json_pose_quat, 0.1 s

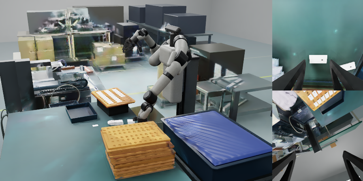R 278 -253 404, 76 3 -65, 31 86 40, 89. L 388 424 24, 0 5 -100, -100 -3 0, 45. Camera 923 1758 846, -33 -88 -34, -94 35 0
{"right": {"position": [0.278, -0.253, 0.404], "rotation": [0.401, 0.230, 0.878, 0.121], "gripper": 0.089}, "left": {"position": [0.388, 0.424, 0.024], "rotation": [0.017, -0.718, 0.696, 0.019], "gripper": 0.045}}

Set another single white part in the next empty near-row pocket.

{"left": {"position": [0.386, 0.424, 0.015], "rotation": [0.019, -0.717, 0.696, 0.016]}}
